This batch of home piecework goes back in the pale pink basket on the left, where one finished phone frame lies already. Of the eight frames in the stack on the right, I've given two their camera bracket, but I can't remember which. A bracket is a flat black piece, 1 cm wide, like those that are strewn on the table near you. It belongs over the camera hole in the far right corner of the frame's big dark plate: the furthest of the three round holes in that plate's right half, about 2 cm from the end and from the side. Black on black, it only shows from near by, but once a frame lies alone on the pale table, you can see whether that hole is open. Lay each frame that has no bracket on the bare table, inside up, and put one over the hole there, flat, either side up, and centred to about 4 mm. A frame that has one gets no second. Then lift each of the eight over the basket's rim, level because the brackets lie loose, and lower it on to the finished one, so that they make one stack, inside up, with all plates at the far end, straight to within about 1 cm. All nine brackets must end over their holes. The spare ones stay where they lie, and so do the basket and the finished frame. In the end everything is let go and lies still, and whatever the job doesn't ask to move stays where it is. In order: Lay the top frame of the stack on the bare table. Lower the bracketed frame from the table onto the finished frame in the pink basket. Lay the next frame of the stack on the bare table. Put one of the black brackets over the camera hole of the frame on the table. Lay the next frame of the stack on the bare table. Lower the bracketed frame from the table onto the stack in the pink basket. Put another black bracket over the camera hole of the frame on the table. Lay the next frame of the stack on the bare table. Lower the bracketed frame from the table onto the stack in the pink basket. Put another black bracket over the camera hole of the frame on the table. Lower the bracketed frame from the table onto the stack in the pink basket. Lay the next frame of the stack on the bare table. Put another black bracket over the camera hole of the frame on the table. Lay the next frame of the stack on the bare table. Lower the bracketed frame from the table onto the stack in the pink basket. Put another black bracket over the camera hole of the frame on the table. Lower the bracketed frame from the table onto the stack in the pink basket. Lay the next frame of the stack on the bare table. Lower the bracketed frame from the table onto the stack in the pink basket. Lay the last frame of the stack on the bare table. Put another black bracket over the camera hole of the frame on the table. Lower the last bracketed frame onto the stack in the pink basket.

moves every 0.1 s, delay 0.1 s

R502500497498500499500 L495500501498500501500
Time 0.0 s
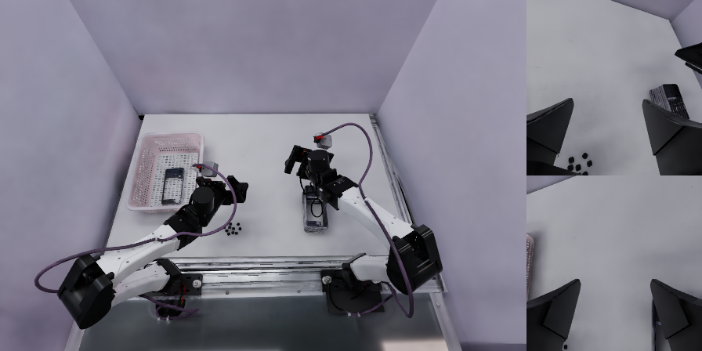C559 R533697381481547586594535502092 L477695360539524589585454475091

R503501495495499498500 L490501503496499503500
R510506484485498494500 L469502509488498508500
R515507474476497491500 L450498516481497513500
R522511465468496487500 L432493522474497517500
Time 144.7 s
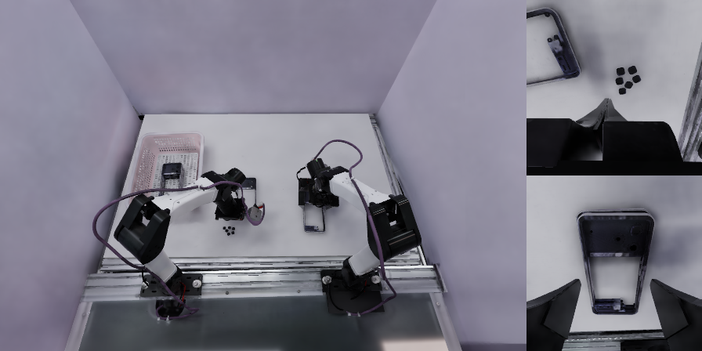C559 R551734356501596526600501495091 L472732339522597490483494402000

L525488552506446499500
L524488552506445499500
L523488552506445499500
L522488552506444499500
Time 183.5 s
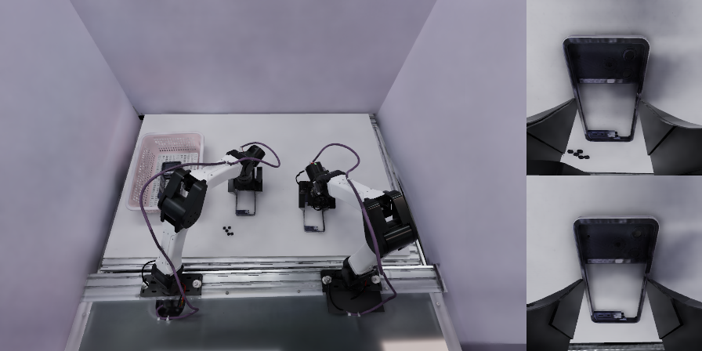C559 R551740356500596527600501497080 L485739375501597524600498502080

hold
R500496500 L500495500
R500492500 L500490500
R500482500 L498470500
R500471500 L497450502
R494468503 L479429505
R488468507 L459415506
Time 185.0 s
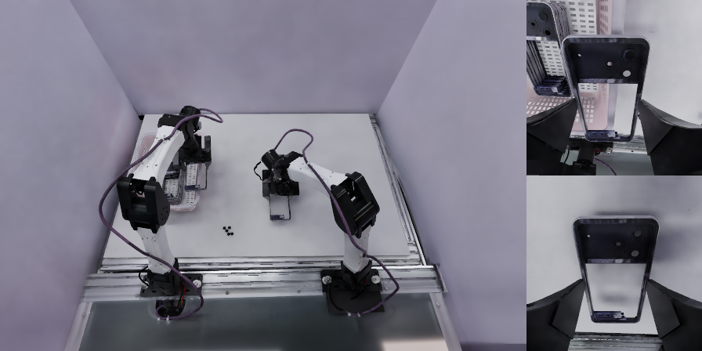C559 R513732365497597524600503504080 L436706384498597523599500512080

R427500519501504498490 L427521504502506499490
R435504516501503497490 L438536507503506499490
R460506509500503496490 L463540508503507499490
R480506503500503496490 L482533511504507499490
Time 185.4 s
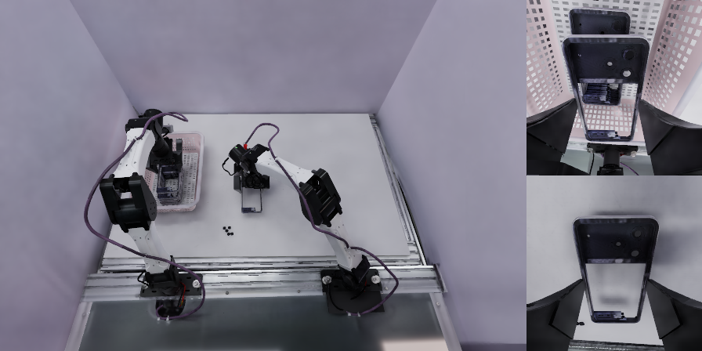C559 R489733372494596526600505504080 L413710383497598520599500514080

R497502498500504496490 L496520513506506499490
R501496499501503497490 L502512511505505498490
R499493503503503498490 L502506508504503498490
R499494504503502499490 L503504506504502498490
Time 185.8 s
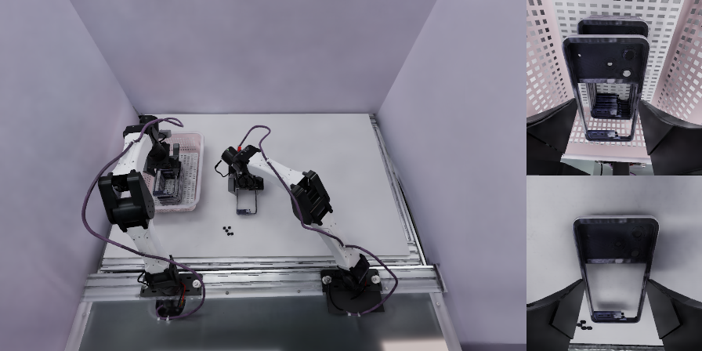C559 R484736372497597523600502504080 L408718384498598521600500510080

R499495504503502499490 L503504505503502498490
R499497504503502499490 L503504504503502498490
R499497503503502499490 L502503503
R499497503 L502501502
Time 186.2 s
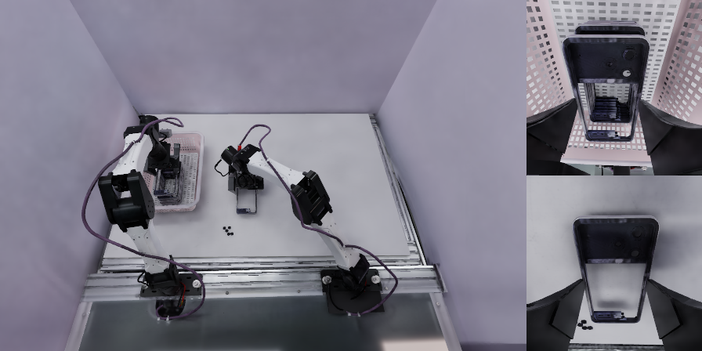C559 R484736372498597525600501502080 L408719385499597523600499508080

hold
L500498500
R498500499 L500498499
R498501498 L500498498
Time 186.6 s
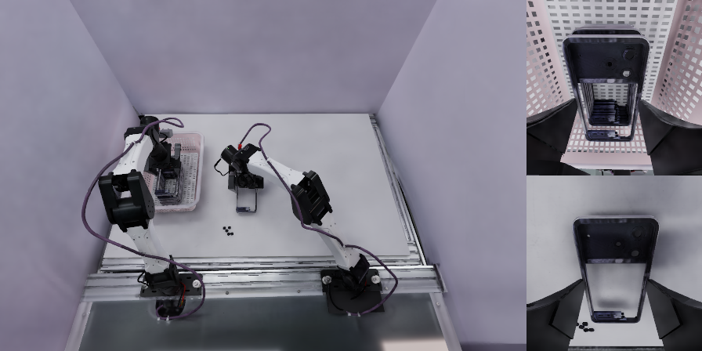C559 R485735373499596526600501501080 L409719386500597524600498507080

R499501498 L500497499
L500496499
L499496499
L499496499
R501502500 L500499499
R501504500 L500502499
R501510500 L500509499500499501490
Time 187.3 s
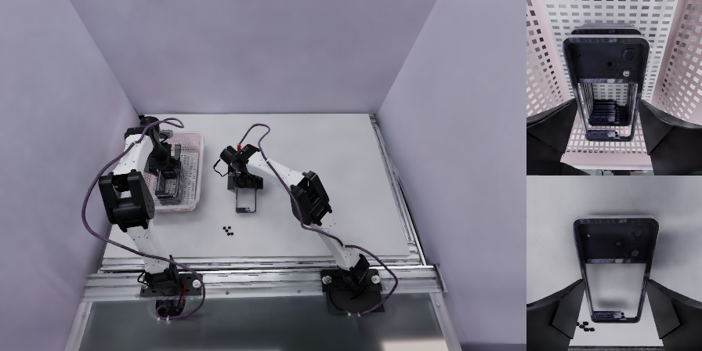C559 R484735373499596526600501501080 L409720386500597524600498507080

R500516500 L499515500
R501517499 L499514502
R500515500 L498511504
R500510501 L498505505
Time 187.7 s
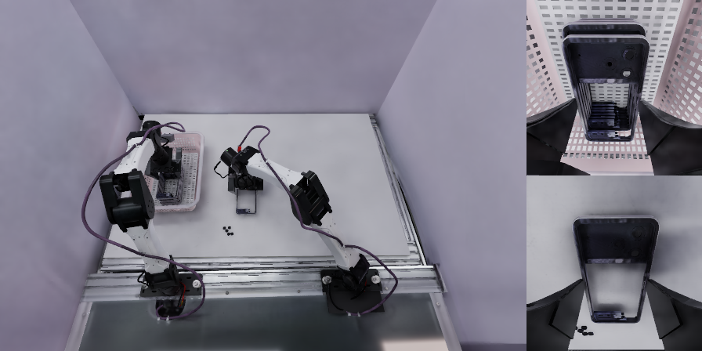C559 R484738373499597526600500501080 L409724384501598522600498507080

R499507501 L498503505
R500506500 L498502503
R501506499 L499502502
R502506499 L499502502
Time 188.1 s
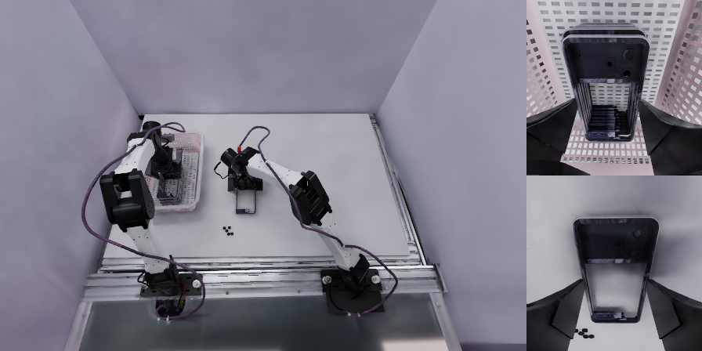C559 R484738373498596527600501501080 L409725385500597524600498507080

R502506499 L499501501
R502506499500500500514 L498501501500499501514
R501503500500500501512 L498501501499499501512
R500501500500500501511 L499501501499499501511
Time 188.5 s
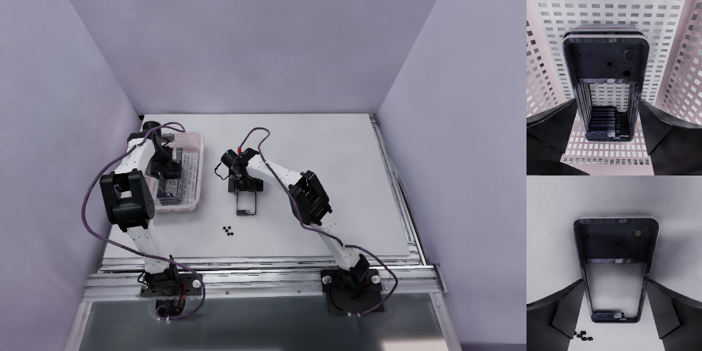C559 R484740373499596526600501501080 L409725386500597524600498507080

R499496502
R498495501
R498495501
R498496501
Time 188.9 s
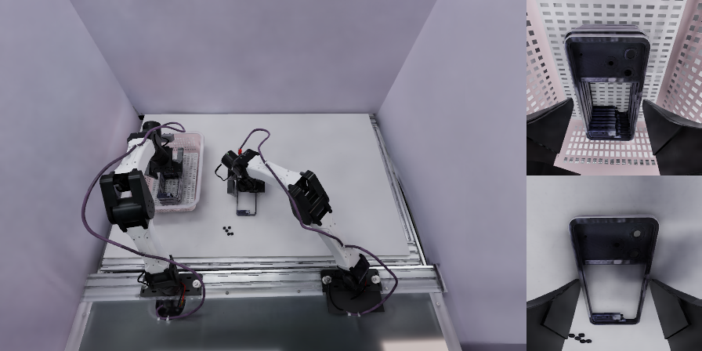C559 R485741372500597526600500501091 L409725386500597524600498508091

R498496501
R498496501
R498489501 L500495500
R498483500 L500490500
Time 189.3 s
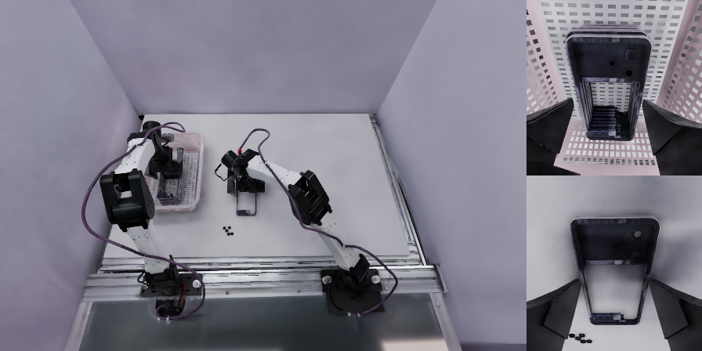C559 R484741373499597526600500501091 L409725386499597524600499508091

R499469500 L501468499
R499455500 L502450497
R503461498 L513442487
R508474494 L524445474
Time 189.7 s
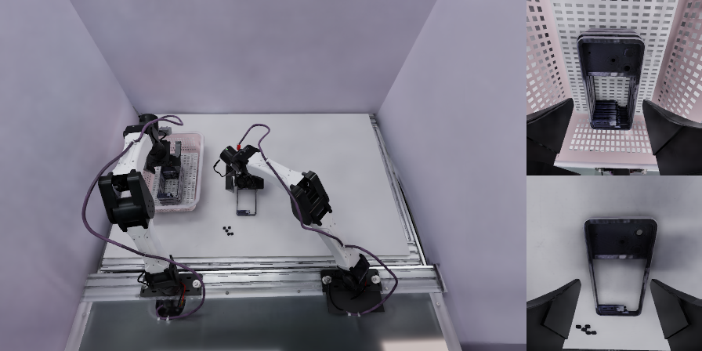C559 R482734374497596529600503501091 L408715388499596527600499509091

R530491484497500496500 L546467451495503498500
R546495479497500497500 L560476438496506498500
R568493474 L569482432499516499460
R575485480502502502500 L571489431500525500460
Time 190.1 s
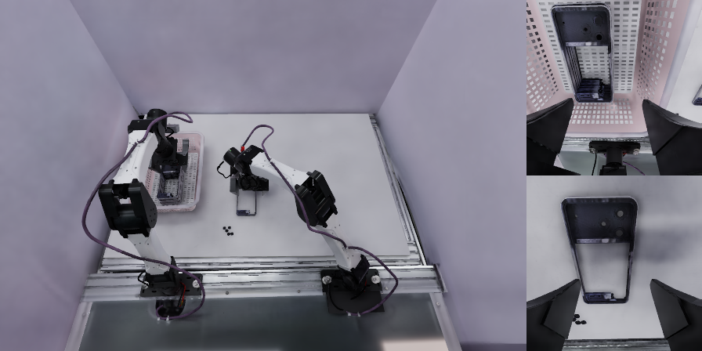C559 R491733368502597524600498501091 L422706378501597524600498503086

R577485485504503505500 L569496435500534500460
R577490485504502504500 L568501437499540500465
R576496483503501503500 L567505438499544500470
R577501480502501502500 L567507438499546500482
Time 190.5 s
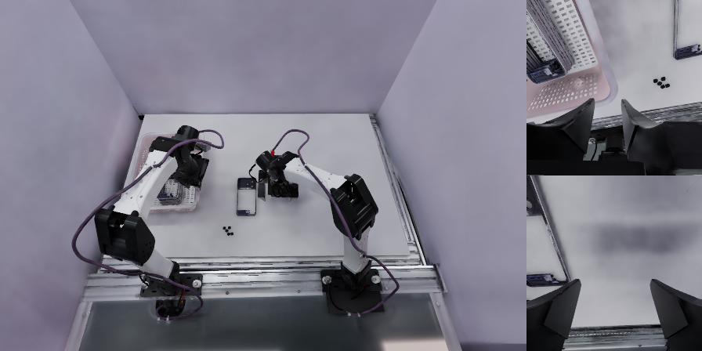C559 R515729361502597525600499497091 L443703361507597523597499476037

R567501481 L566522437499547499500
R557501484 L565534438499547499500
R533500491 L554554449500547498500
R517503495499497500500 L546565461501547497500
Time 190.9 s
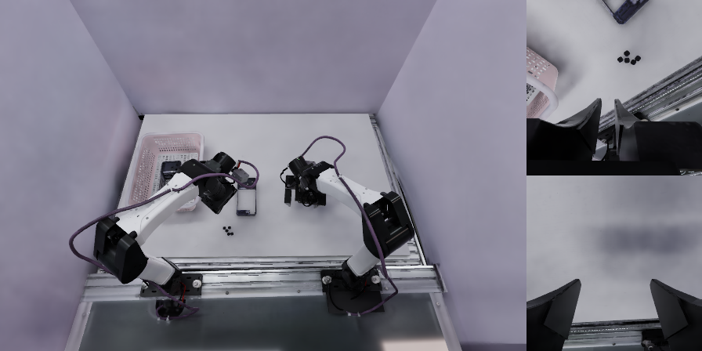C559 R540728354501596527600501492091 L467710338515598514571500429019

R506504497498497500500 L530569480502547495500
R503506498498498500500 L520568494503548494500
R503506497 L515556503502543494500
R503506497 L512544504502538494500
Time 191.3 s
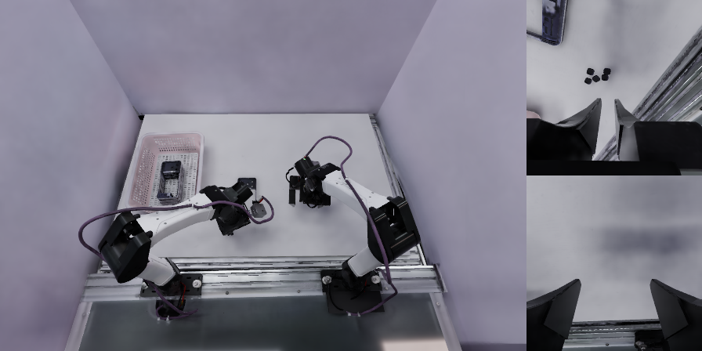C559 R542728354500596529600501495091 L474730328518598505535498406019

R503505496 L511525503502527493500
R503505496 L509513502502518493500
R503505496 L505508499500511495500
R502504498 L502507497499507497500
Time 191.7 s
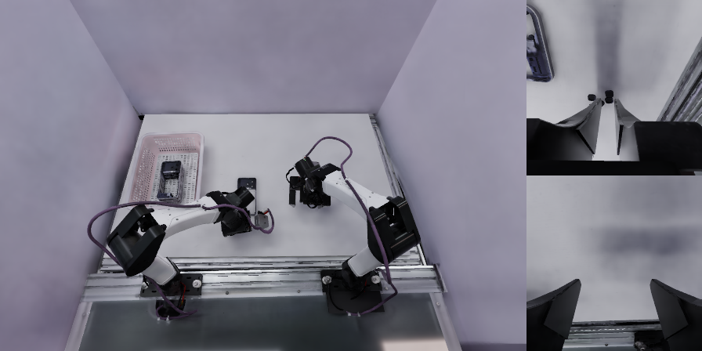C559 R542728354500596528600502495091 L476737330521598502513500401019

R501502499 L500507494498505498500
L498507493497504498500
L498506494497503499500
L499503496
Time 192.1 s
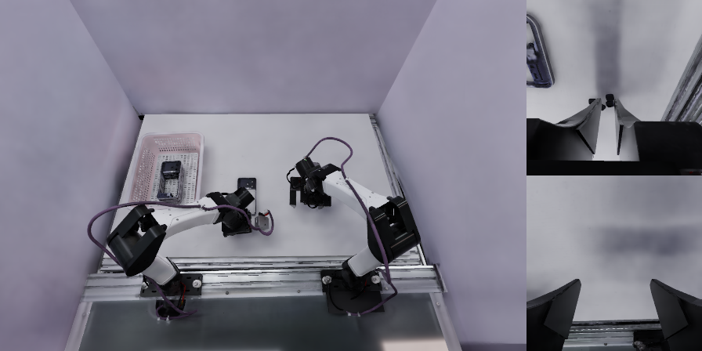C559 R542729354500596527600502495091 L477738329523597501508500400019

hold
hold
hold
hold
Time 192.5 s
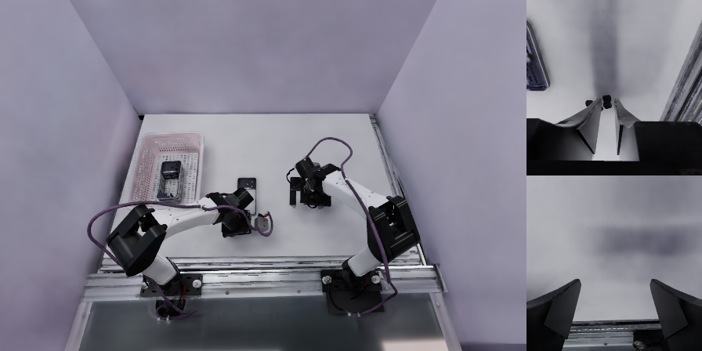C559 R542729354500596527600501495091 L477738329524597500506498400019

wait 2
L498502500
L498504501
L498506501
L498507502
L499506501
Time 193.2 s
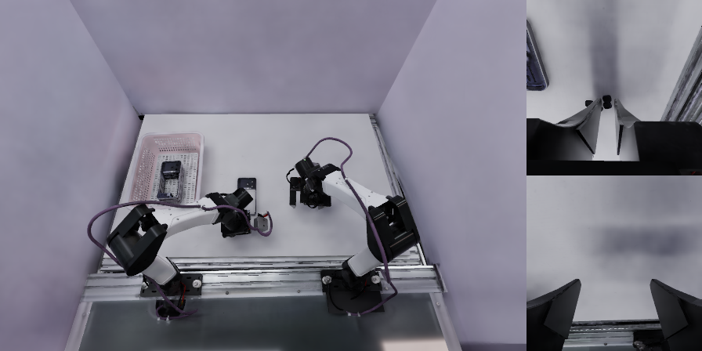C559 R542729354500596527600501495091 L476739329524597500507498400019

L500503501
hold
hold
hold
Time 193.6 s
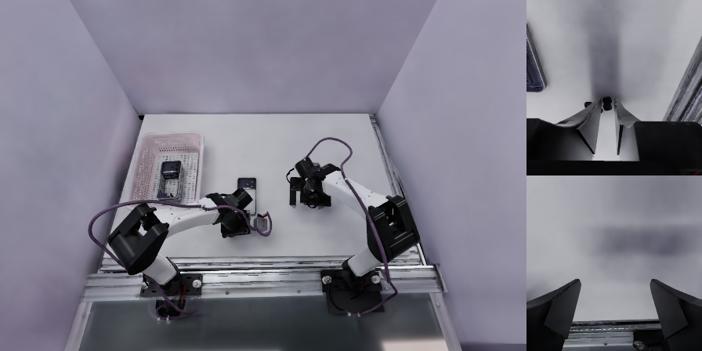C559 R542729354500596527600501495091 L476740329524597500507498400019

L500504501
L500508501
L500508500
L500507500
L500507500500500500481
L500507500500500500481
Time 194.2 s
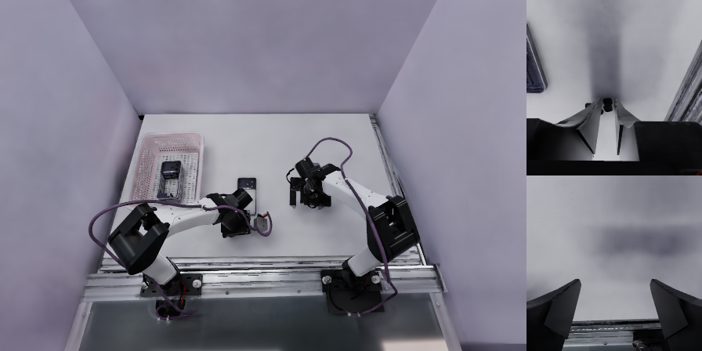C559 R542729353500596526600501495091 L476740329524597500507498400016

L499507501501500500488
L499505502502500501492
L499505502502500501492
L499505502502500501492
L499505502
L499505502
L499499502
L499493502
L499478502
L499463502
L501460508502495500492
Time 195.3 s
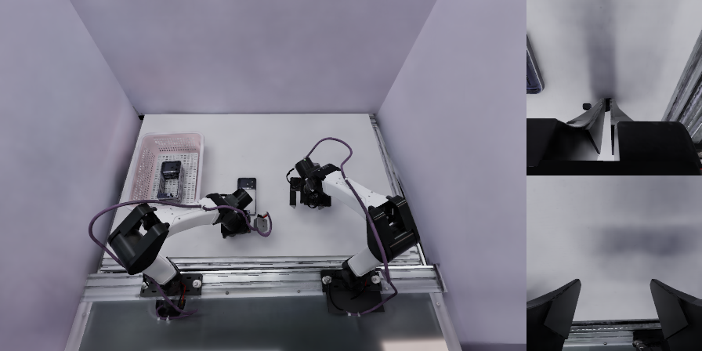C559 R542729353500596526600501495091 L476740328524597498507496400009

L505462515503491499492
L507474528502478500492
L508485537500467501492
L512490549500457502492
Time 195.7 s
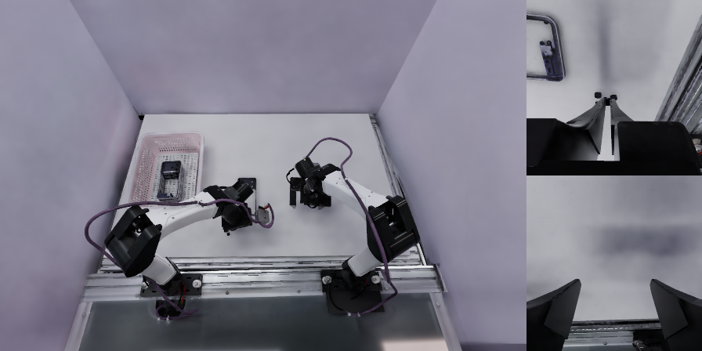C559 R542729353500596526600501495091 L478731333526596501515497401009

L514493554500451502492
L515492556501448501492
L516490557502447501492
L515490557502446501492
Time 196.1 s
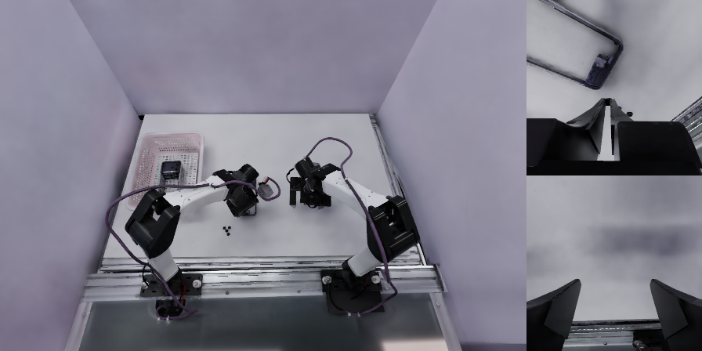C559 R542729354500596527600501495091 L482732346522597508549496413009

L515491556502446501492
L512492554501445501492
L510492552501445502492
L508494549500447502492
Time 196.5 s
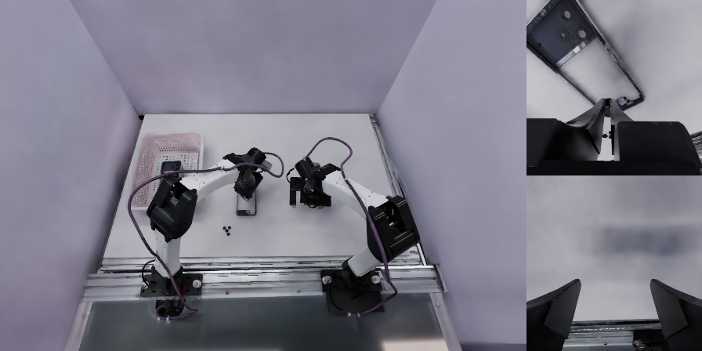C559 R542729354500596527600501495091 L489732366516597519586495450009

L506497545500450502492
L501502530500461503492
L497505518500471504492
L494502507501482504492
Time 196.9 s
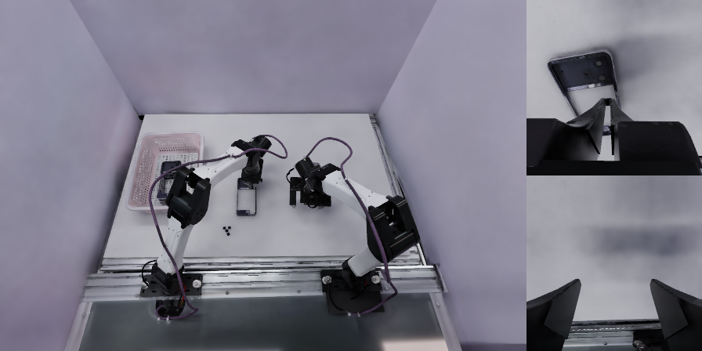C559 R542729354500596527600501495091 L492734380508597522599495489009

L495497505502489503492
L497493506503493503492
L497492506503495503492
L497492506503495503492
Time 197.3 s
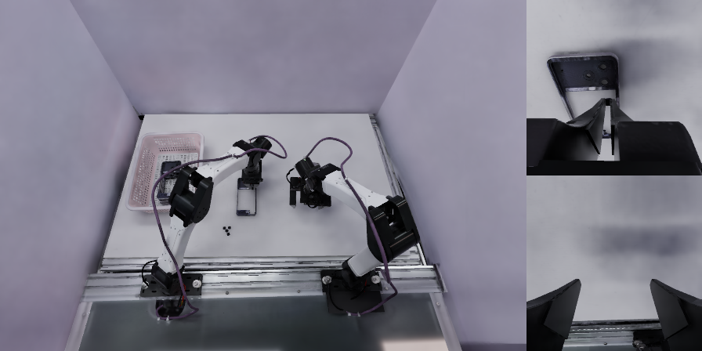C559 R542729354500596527600501495091 L492736380505598521600496498009

L497492506503496503492
L497492506503496503492
L497493506503497502492
L497496503502498502492
